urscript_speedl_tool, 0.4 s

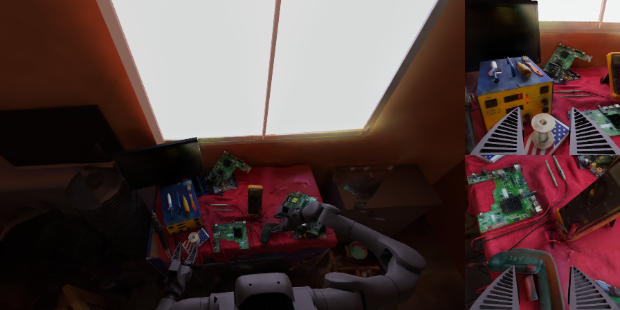R 194 1233 505, -46 87 20, 30 -6 95, 74. L -247 1153 366, 10 37 92, 99 0 -11, 68. Camera 1324, -2 78 63, 100 3 0

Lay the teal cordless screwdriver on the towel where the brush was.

speedl(in_tool([0.025, -0.046, 0.002, -0.60, 0.22, 0.75]), a=5) # right
rq_move(93) # right
speedl(in_tool([0.000, 0.000, 0.000, 0.00, 0.00, 0.00]), a=5) # left
rq_move(107) # left
